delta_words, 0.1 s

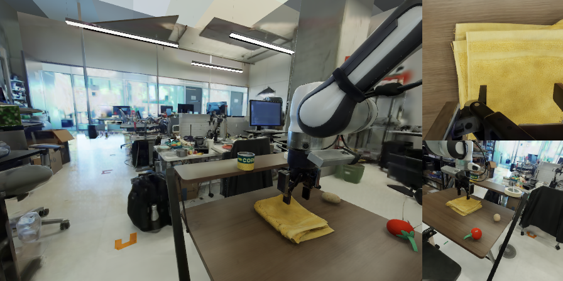R 275 264 452, 1 100 -1, -93 1 -36, 77. Camera 340, 1 18 98, 100 -3 0

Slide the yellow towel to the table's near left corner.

R left 9 down 16 away 9 cw 1 tipleft 1 open 1
